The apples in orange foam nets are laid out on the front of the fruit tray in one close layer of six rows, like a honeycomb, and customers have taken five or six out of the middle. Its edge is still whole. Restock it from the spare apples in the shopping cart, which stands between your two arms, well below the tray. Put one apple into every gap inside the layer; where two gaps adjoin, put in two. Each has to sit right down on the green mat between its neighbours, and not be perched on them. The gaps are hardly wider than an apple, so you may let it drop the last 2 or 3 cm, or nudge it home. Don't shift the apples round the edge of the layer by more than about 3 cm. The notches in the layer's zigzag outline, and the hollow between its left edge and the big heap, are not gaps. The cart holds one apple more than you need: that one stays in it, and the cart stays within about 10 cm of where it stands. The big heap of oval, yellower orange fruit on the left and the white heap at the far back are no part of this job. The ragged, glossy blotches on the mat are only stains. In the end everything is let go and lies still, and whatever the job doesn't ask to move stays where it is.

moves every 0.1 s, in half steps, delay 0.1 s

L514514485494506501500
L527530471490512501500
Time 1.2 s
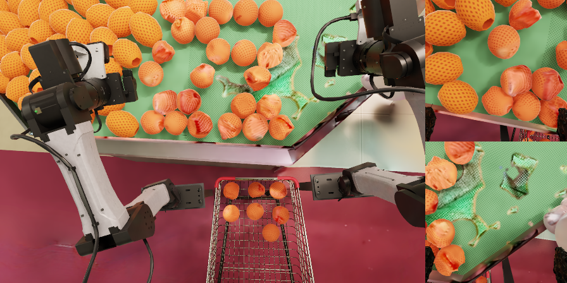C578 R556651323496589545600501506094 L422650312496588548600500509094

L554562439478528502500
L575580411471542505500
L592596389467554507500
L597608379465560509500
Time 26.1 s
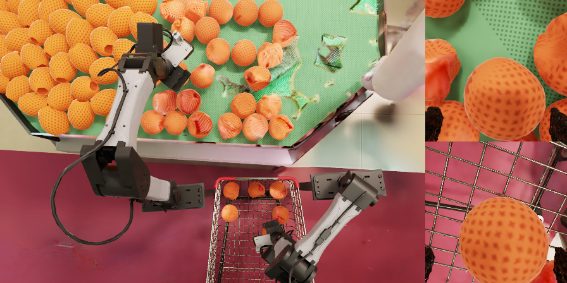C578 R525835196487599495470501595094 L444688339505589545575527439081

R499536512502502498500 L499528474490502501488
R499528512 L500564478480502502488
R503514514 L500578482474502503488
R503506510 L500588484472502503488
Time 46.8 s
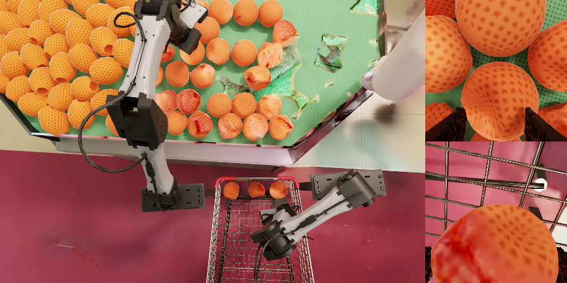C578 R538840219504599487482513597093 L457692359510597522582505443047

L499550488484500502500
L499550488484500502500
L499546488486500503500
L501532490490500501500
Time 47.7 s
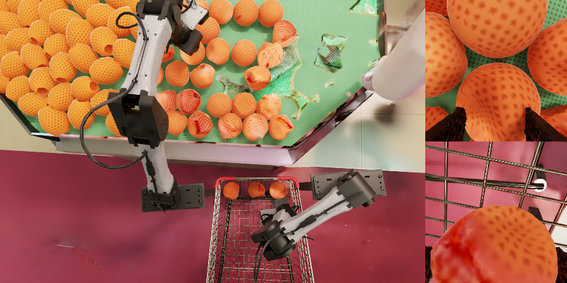C578 R537840219504599487482513597089 L458694359511597520582503443049

R500498500500498498488 L497446492512500499500
R502496500500498498488 L498438480514500501540
R502496498498498498488 L499428468516498502540
R500484496498500498488 L503422452516498502526
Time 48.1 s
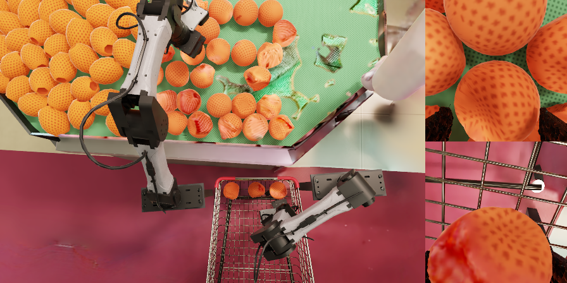C578 R537840219503599488482512598077 L458695357511598519582502443078

R498470496498500498488 L503418446518496504506
R491436493498500496494 L505428434516496506500
R479406488498502498494 L510440425513494507500
R457368488496506498494 L508452416513494507500
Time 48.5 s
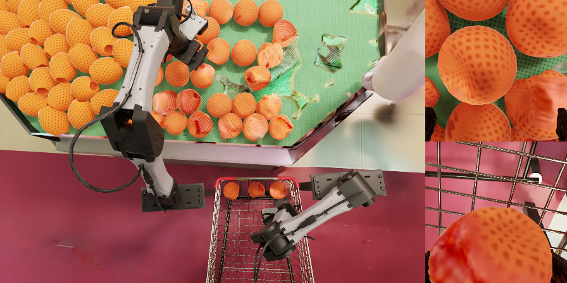C578 R539834221506599491483510598076 L458690345509598517582503442093

R444346492496510496504 L507458414515492510500
R451326511497512492500 L505464410517490510500
R467320527497510486500 L505466410519490510500
R488320539498510482500 L504474404521490510500
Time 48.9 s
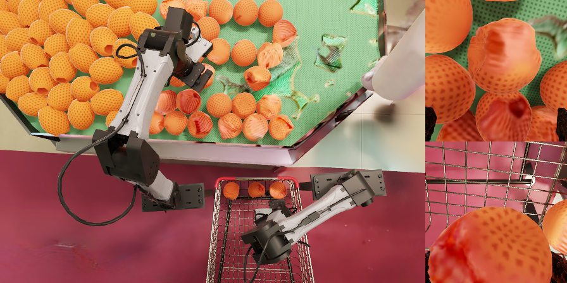C578 R528809222505599490492511599076 L460691327504599514582505442093

R503320547498508478500 L502480402521490510500
R513320550496510479500 L500486398523492510500
R519320552494510481500 L500490400523492510500
R523320553493512485500 L500498400523492508500
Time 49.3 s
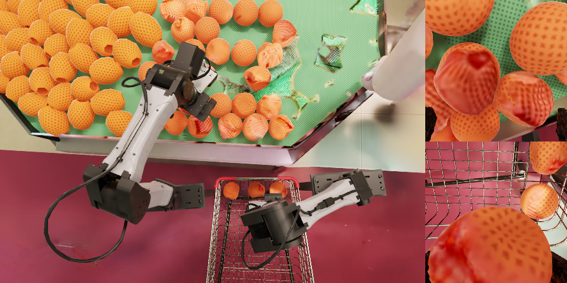C578 R523780230506599489501511599076 L461693307498599515580511441093

R529322553491514487500 L498502399523492506500
R533322552491516491500 L498510399522494504500
R539324552489520493500 L498514401522496502500
R545324551490524499500 L498522403520500502500
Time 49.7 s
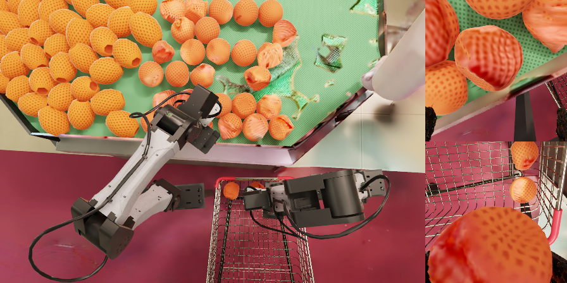C578 R520751240500599486513514598076 L463698288495598520577516438093

R553328552490528503500 L497530405516502500500
R563332553491532507500 L501540410512506501500
R563338555493536509500 L502546416510510501500
R548338563499538514500 L512560425508516505500
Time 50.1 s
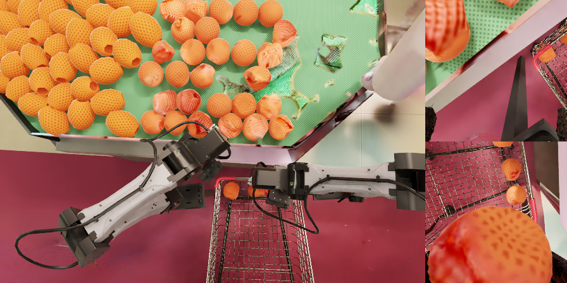C578 R524723252485598487532518593076 L465706270495598521568519429093

R525334571502538520500 L523570436508518505500
R499344590510538519500 L547582450509522507500
R483358607515536516500 L570592459511526507500
R459382625519532510500 L592608465513530507500
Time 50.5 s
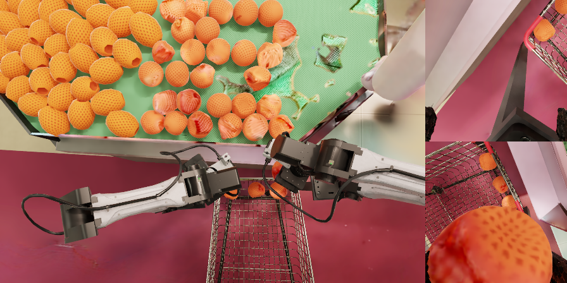C578 R525702264474596494550519584076 L466718258488597520552523418093

R440400639521530508500 L612616469516530502500
R421422649521526506500 L622628470517528490500
R410432656523524508500 L630636469518526482500
R401442661523522508500 L636642465519522468500
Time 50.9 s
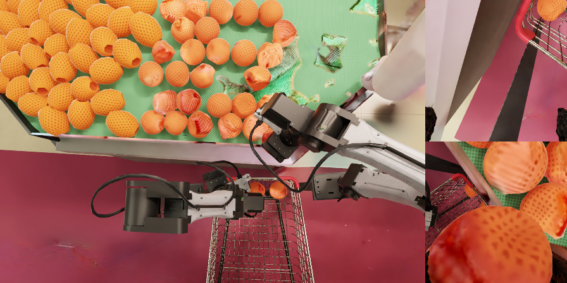C578 R515688288475597507568512573076 L474744250473593527526534409093

R395448666525520511500 L635646461518518460500
R388456670527518513500 L623650458517514453500
R388464672527518515500 L615652457515512451500
R395474664527516515500 L611654457513508447500
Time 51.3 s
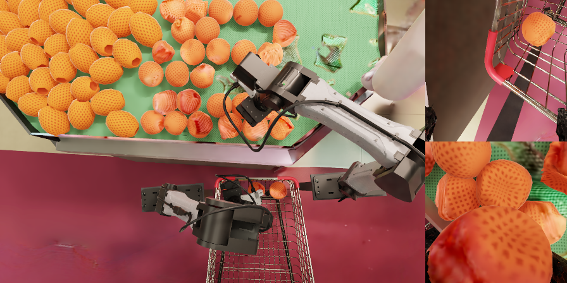C578 R501687312479597515575507566076 L485771244483592535517538409093

R402480659527516515500 L609656455510506443500
R418494636525514513500 L603648458506504440500
R430504620521512512500 L598642462504502442500
R454526582514510505500 L593624473502498444500
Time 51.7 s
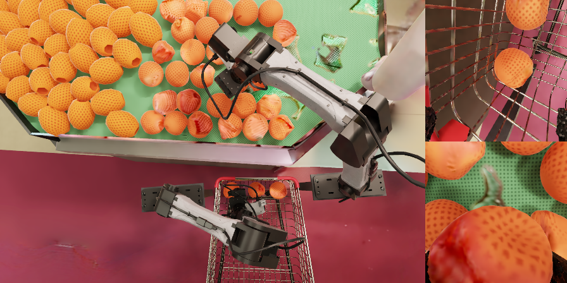C578 R490691331481596521579503562076 L492800238500593538517537409093

R468540555506508503500 L590612481501494448500
R478544534504506500500 L585584498500488456500
R481540528502504500500 L575564514502482464500
R481528528506504503500 L562536518503484472500
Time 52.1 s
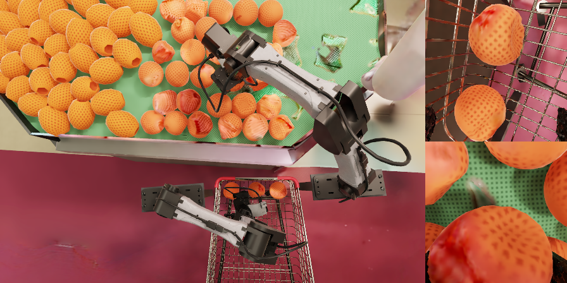C578 R489702333487598517580500560076 L498819236514592536524532408093

R481520526506504505500 L556518522504484478500
R481502528509504507500 L543500516506488482500
R481494526509504509500 L537492510508492485500
R483492526509504509500 L529486507507494487500
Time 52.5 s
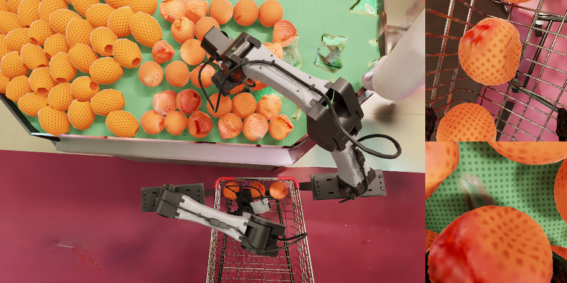C578 R489706333489598515580500560076 L502823237516592536530530409093

R483492526509504509500 L527486507507494487500
R483492526509504509500 L527486507507494489500
R483492526509504509500 L527486507507494489500
R483490524509502509500 L526488505505496490500
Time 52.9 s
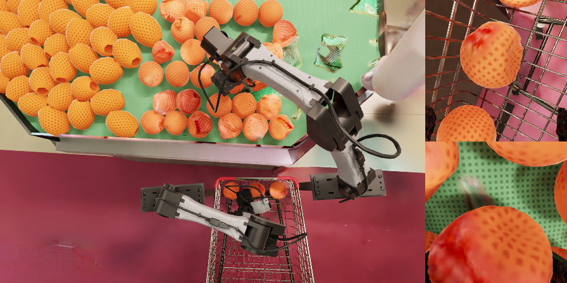C578 R488706334489598516580500560076 L502823238517591538531531410093

R488488521509502507500 L520490502503498492500
R490488515508502505500 L518492500501498494500
R493490507 L516492498
R496490504 L515494495
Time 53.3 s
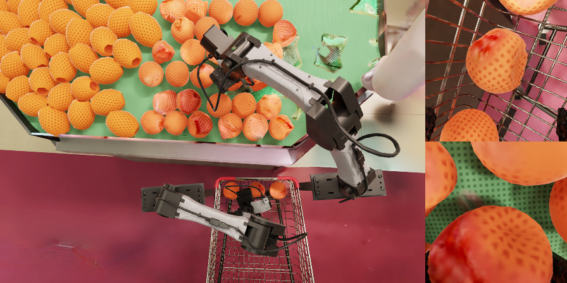C578 R487706336487597519581500559076 L503822239519590540533532411093

R496492502 L511494495
R496492500 L513494495
R498494498 L510494497
L513494495
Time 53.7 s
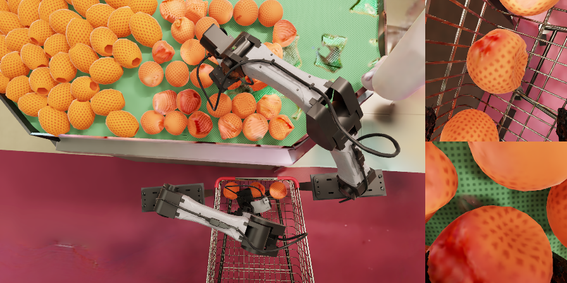C578 R487705337486597520581500559076 L503822239519590540533532411093

L511496495
L506498497
hold
hold
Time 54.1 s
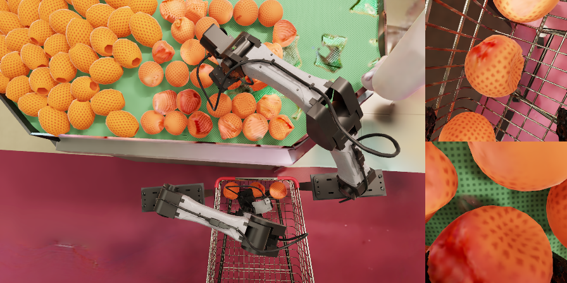C578 R487705337486597520581500559076 L505822238520590539534531411093

hold
R500498500500500500514 L505522513500496500500
R500496500500500500508 L512542525498490498500
R500490500500500502500 L511560533498486498500
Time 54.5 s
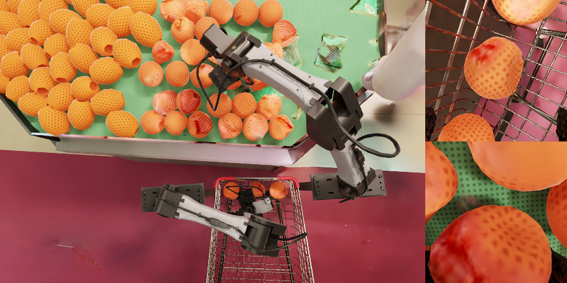C578 R486704337486597520581500559086 L510822239523589539537529412093

R504488496500500502500 L484578543500486504500
R506460482503498506500 L456580542501490508500
R505428470509494511500 L450576535501492510500
R507424471509494511494 L457566530501494508500
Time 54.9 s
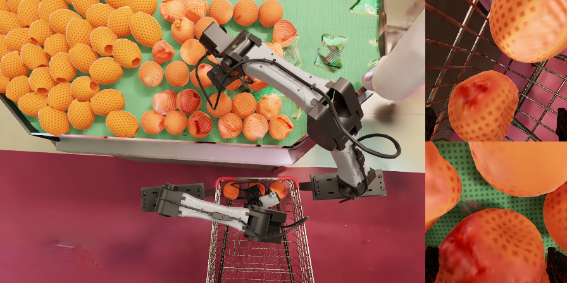C578 R486700338483596523581500559084 L514831244523589540546526415093

R509442473505496509494 L467564525499494506500
R506488477498496500488 L466556521501496506500
R504524478493496493488 L458550518501498508500
R504542480491496491488 L448538513501500510500
